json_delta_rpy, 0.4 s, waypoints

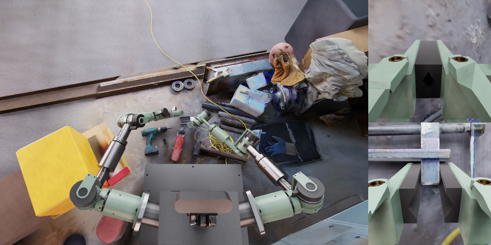R 554 -12 26, 32 5 -95, 15 -99 0, 15. L 650 67 34, 42 -52 -75, -9 -84 53, 0. Camera 2 56 1491, 36 0 -93, 1 -100 1

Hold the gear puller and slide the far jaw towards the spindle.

{"right": {"position": {"x": -0.1, "y": 0.4, "z": 0.0}, "rotation": {"roll": -0.2, "pitch": -0.5, "yaw": -0.1}, "grip": 0.00}, "left": {"position": {"x": -16.0, "y": -2.1, "z": -4.0}, "rotation": {"roll": -0.2, "pitch": 0.3, "yaw": -0.2}}}
